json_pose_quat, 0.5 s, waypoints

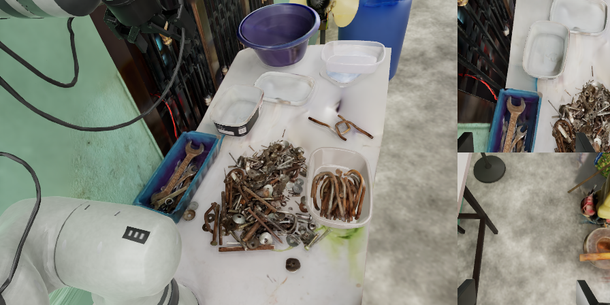R 349 -360 397, 48 -2 -88, 1 -100 3, 88. L 373 355 406, 43 7 -90, 9 -100 -3, 88. Camera -109 5 702, 60 34 -72, 33 -93 -16
{"right": {"position": [0.349, -0.360, 0.397], "rotation": [0.012, 0.968, 0.009, 0.250], "gripper": 0.088}, "left": {"position": [0.373, 0.355, 0.406], "rotation": [0.025, -0.974, -0.039, -0.223], "gripper": 0.088}}

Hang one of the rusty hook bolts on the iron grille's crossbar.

{"left": {"position": [0.491, 0.278, 0.393], "rotation": [0.096, -0.976, -0.147, -0.129]}}
